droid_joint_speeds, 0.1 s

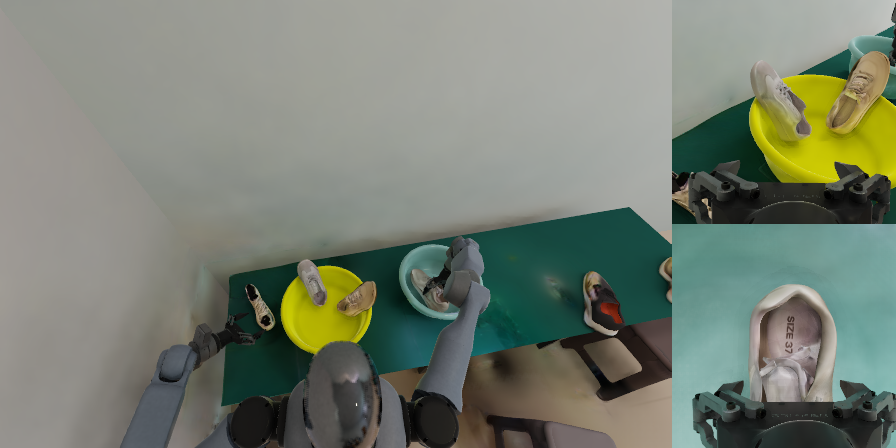R joints -145 -61 34 34 -77 36 77, 521 -420 57, -21 31 -93, -35 86 37, 102. L joints 143 -37 -105 -126 -61 24 44, 321 325 257, 60 -55 -58, -63 -77 9, 103. Camera -41 -4 1304, 62 2 -78, 1 -100 -3

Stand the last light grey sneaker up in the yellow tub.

[-0.03, -0.08, -0.19, -0.01, 0.16, -0.06, 0.00, 0.01, 0.00, 0.00, 0.00, 0.00, 0.00, 0.00, 0.00, 0.00]
